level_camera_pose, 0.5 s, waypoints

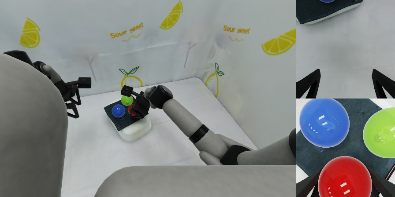R -67 537 435, -54 83 14, 26 1 96, 59. L -276 435 364, 28 96 -5, 25 -12 -96, 73. Base. Camera 627, 0 72 69, 100 0 0
R483634359446583514526501596059 L431609341528596495525488404073 B500500500

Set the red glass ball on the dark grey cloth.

R483634360445582514526501596074 L431609341528596495525488404074
